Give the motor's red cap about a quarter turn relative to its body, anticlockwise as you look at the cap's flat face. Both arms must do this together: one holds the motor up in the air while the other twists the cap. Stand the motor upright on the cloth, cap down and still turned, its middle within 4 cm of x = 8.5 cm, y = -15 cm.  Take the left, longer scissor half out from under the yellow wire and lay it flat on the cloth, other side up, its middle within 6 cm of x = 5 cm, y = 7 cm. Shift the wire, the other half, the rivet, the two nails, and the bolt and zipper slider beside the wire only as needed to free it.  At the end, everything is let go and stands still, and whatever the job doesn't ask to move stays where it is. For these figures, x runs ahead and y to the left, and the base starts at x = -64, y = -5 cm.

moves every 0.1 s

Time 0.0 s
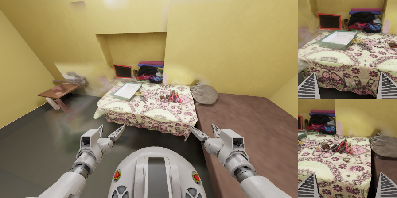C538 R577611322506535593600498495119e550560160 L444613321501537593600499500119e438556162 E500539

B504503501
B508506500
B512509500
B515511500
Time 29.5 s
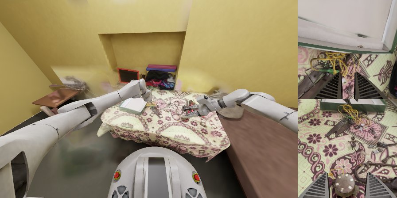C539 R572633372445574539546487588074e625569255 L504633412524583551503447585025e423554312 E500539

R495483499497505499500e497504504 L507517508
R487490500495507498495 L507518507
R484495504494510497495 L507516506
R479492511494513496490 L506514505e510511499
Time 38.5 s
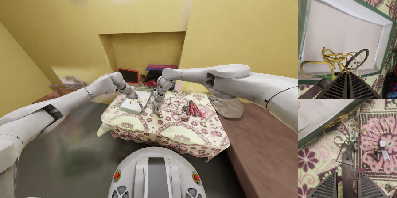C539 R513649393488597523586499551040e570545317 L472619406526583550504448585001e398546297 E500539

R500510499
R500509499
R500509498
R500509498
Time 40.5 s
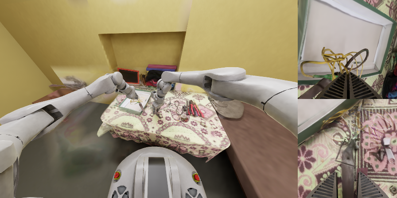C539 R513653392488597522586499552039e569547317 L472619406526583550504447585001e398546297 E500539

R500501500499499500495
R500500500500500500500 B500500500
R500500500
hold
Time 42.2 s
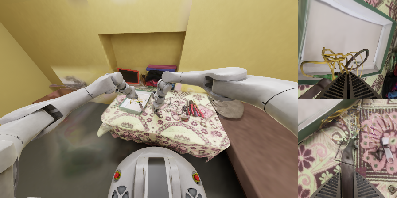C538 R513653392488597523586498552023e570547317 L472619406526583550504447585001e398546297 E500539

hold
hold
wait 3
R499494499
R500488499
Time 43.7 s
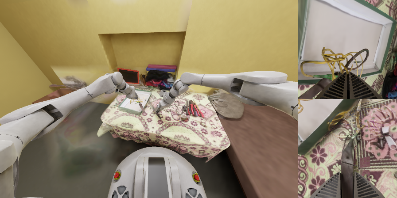C538 R515648386456588517584533543023e593549309 L472619406526583550504447585001e398546297 E500539

R513497494496506518500
R512497494496506518500
R513498493496506517500
R512498494497505516500
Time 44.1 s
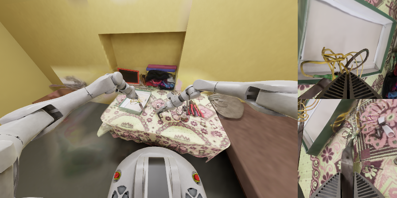C538 R517646382436575516575557535023e604554301 L472619406526583550504447585001e398546297 E500539

R510497495498505514500
R509496496498505512500e511514484
R504486493498505511500e515510482
R503482488497506510500
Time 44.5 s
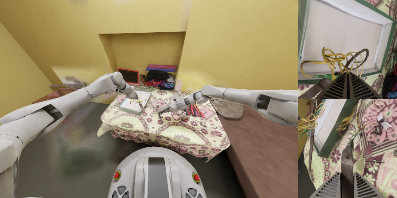C538 R518641379424563519565570528023e610558294 L472619406526583550504447585001e398546297 E500539

R500473487497507511500
R501469488498508512500
R502474490499506510500
R502475489498507511500
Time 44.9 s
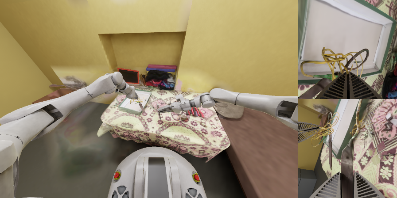C538 R517630374417550524555581520023e619557284 L472619406526583550504447585001e398546297 E500539

R499468487498509514500
R501479490499506510500
R501483490498507510500e512505475 L507500501
R498476489497509514500 L514500503
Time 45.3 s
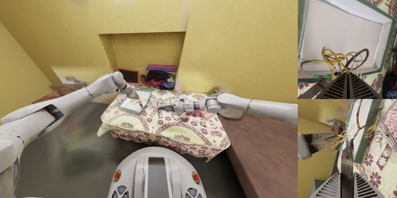C538 R516618370412535532541590513023e624558274 L474619406526582550504447585001e399546298 E500539

R500488482496509515500 L525501506
R501489485497510515500 L532501509
R501495490497507510500 L525499506
R501497491498505508500 L525498506
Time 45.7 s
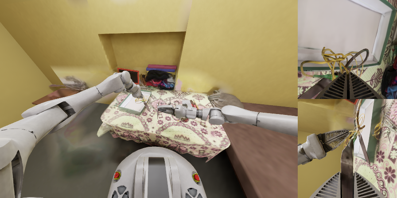C538 R515613365411520541525597506023e628559264 L484619409526582550504447585001e406548304 E500539

R500493492498506510500 L530501507
R500494490497507511500 L536500508
R500494491498506510500 L536499509
R499494491498506510500 L536499509
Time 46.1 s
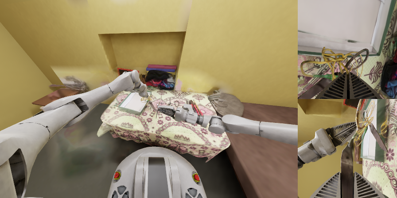C538 R514610362413508548510599502023e629560259 L497619413526583550504447585001e416548311 E500539

R499495493498505508500 L530499507
R500497493498504506500 L526503506
R501496495499504506500 L524507507
R500499497499503504500 L518516505
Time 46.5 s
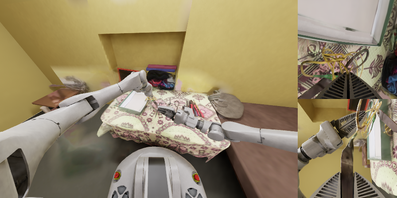C538 R514608360415501553501600500023e629561256 L508621415526583550504447585001e425549315 E500539

L511522503
L505529499
L502530498
L500527498
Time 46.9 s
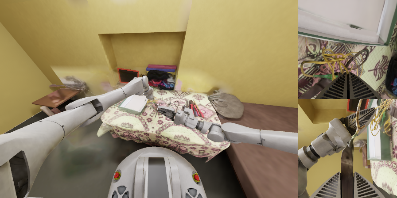C538 R514608359415501553501600500023e629561256 L510631416526582550504447585001e428552315 E500539

L500517498
L501514498
L501514499
L500514498
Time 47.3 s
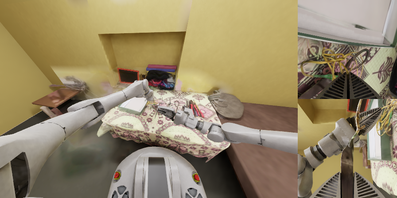C538 R514608359416500553500600500023e629561256 L510636416526582550504447585001e429555314 E500539

L499512498
L498510498
L498509499
L498508499e503507498
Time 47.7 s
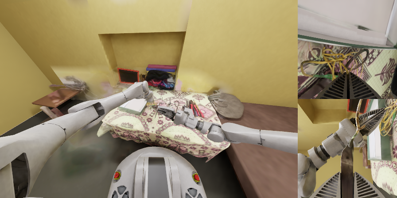C538 R514608359416500553500600500023e629561256 L509638416526582551504447585001e429556314 E500539

L498506499e503507498
L500508496
L499508497
L498506498
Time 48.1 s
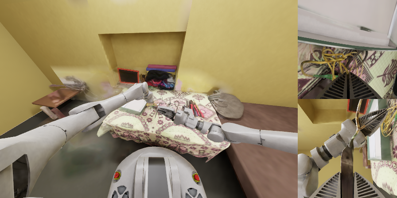C538 R514608359416500553500600500023e629561256 L509640416526583550504447585001e430558313 E500539

L499503500500499501524
L499502500500499501524
L499502499500500500514
L499502499
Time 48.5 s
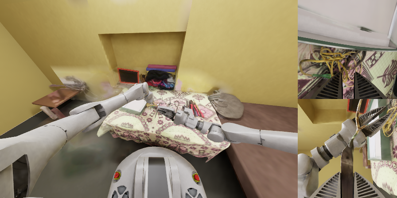C538 R514608359416500553500600500023e629561256 L509641416525583550504447585023e430558313 E500539

L499502499
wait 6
L498493495
L496486491
L491477485
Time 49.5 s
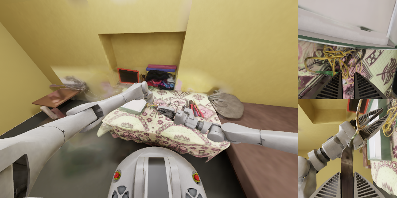C538 R514608359416500553500600500023e629561256 L508638414526582550504447585023e428558312 E500539

L489471481501501500500
L489474482503503499522
L490482483505504498522
L493489481507507496512
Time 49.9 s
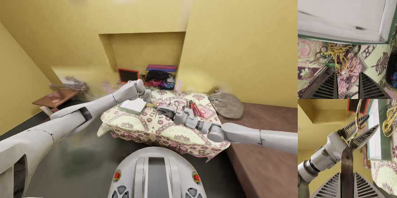C538 R514608360416500553500600500023e629561256 L505626406532578554507442581043e415557306 E500539

L497492480509510494500
L496497477509512494500
L496498475510513494500
L496497474511514494500
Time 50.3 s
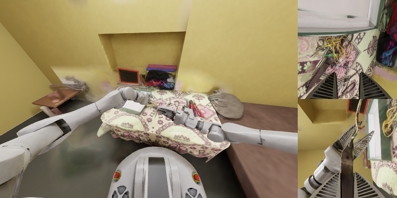C538 R514608360416500553500600500023e629561256 L505622399547567558512430571045e401560294 E500539

L496497473510514493500e473508457
L496497474510513493500e479509460
L498505469510513494500
L497502472510513494500
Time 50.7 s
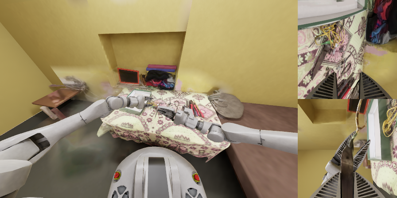C538 R514608360416500553500600500023e629561256 L505617388568548556516416553045e391561279 E500539

L495497476511513494500
L495495477511513494500e494502485
L496495477511513494500e498506490
L499498474510514493500
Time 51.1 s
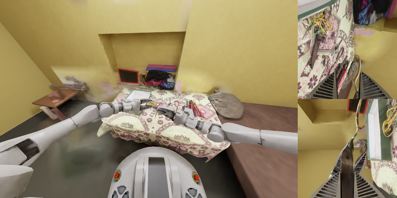C538 R514608360416500553500600500023e629561256 L503613378582531548515407534045e389561274 E500539

L499494475511514492500
L500492477512513493500
L500492480510512493500
L500495488506508496500
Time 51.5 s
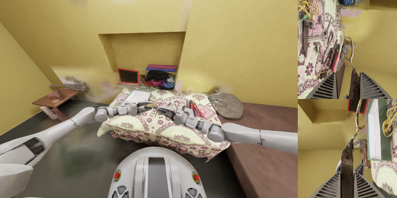C538 R514608360416500553500600500023e629561256 L502611369592516536510402517045e391563276 E500539

L501495491505506497500
L501494490506507496500
L501495491505506496500
L501496493505505497500
